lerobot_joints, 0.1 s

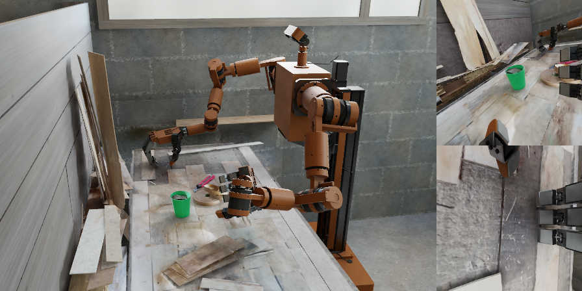R joints -12 81 -31 -77 -13 65 124, 617 -185 26, -25 16 -95, -69 67 29, 63, tips -132 -47 136, -163 -117 129, -138 -143 121, -117 -173 114. L joints -98 -53 -118 86 -104 -136 -21, 410 438 110, 94 1 -35, 11 -95 29, 121, tips -132 37 143, -216 178 107, -192 209 104, -161 232 94. Camera 564 1836 851, -10 -93 -34, -99 11 0
{"right_j1.pos": -12.1, "right_j2.pos": 81.3, "right_j3.pos": -30.8, "right_j4.pos": -77.2, "right_j5.pos": -12.5, "right_j6.pos": 65.2, "right_j7.pos": 124.4, "right_grip.pos": 55, "right_thumb_x.pos": -131.8, "right_thumb_y.pos": -47.2, "right_thumb_z.pos": 136.3, "right_index_x.pos": -162.6, "right_index_y.pos": -117.3, "right_index_z.pos": 128.7, "right_middle_x.pos": -137.8, "right_middle_y.pos": -143.3, "right_middle_z.pos": 121.5, "right_ring_x.pos": -116.9, "right_ring_y.pos": -172.5, "right_ring_z.pos": 113.8, "left_j1.pos": -97.9, "left_j2.pos": -53.0, "left_j3.pos": -118.5, "left_j4.pos": 85.5, "left_j5.pos": -104.3, "left_j6.pos": -136.3, "left_j7.pos": -21.2, "left_grip.pos": 100, "left_thumb_x.pos": -131.8, "left_thumb_y.pos": 37.4, "left_thumb_z.pos": 143.2, "left_index_x.pos": -216.3, "left_index_y.pos": 177.7, "left_index_z.pos": 106.6, "left_middle_x.pos": -191.6, "left_middle_y.pos": 208.9, "left_middle_z.pos": 104.5, "left_ring_x.pos": -160.9, "left_ring_y.pos": 232.3, "left_ring_z.pos": 93.8}

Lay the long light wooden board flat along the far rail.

{"right_j1.pos": -12.3, "right_j2.pos": 81.7, "right_j3.pos": -30.6, "right_j4.pos": -75.0, "right_j5.pos": -12.7, "right_j6.pos": 63.4, "right_j7.pos": 124.7, "right_grip.pos": 55, "right_thumb_x.pos": -131.9, "right_thumb_y.pos": -47.3, "right_thumb_z.pos": 136.3, "right_index_x.pos": -162.3, "right_index_y.pos": -116.9, "right_index_z.pos": 128.0, "right_middle_x.pos": -137.7, "right_middle_y.pos": -143.2, "right_middle_z.pos": 121.4, "right_ring_x.pos": -116.9, "right_ring_y.pos": -172.5, "right_ring_z.pos": 113.7, "left_j1.pos": -97.9, "left_j2.pos": -53.0, "left_j3.pos": -118.5, "left_j4.pos": 85.5, "left_j5.pos": -104.3, "left_j6.pos": -136.3, "left_j7.pos": -21.2, "left_grip.pos": 100, "left_thumb_x.pos": -131.5, "left_thumb_y.pos": 37.5, "left_thumb_z.pos": 143.3, "left_index_x.pos": -215.7, "left_index_y.pos": 177.3, "left_index_z.pos": 107.2, "left_middle_x.pos": -191.4, "left_middle_y.pos": 208.7, "left_middle_z.pos": 104.7, "left_ring_x.pos": -160.4, "left_ring_y.pos": 231.9, "left_ring_z.pos": 94.3}
